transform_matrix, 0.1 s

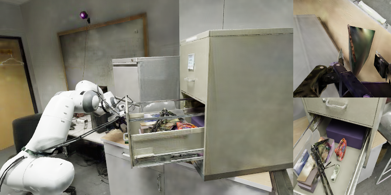R 713 244 109, 24 -28 -93, -56 74 -36, 56. Camera -170 -598 659, 80 55 -23, 56 -83 -5
matrix: -0.794 -0.559 0.237 0.713 -0.607 0.745 -0.277 0.244 -0.022 -0.364 -0.931 0.109; gripper: 0.056

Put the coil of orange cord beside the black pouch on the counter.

matrix: -0.812 -0.530 0.243 0.702 -0.582 0.761 -0.287 0.251 -0.032 -0.374 -0.927 0.166
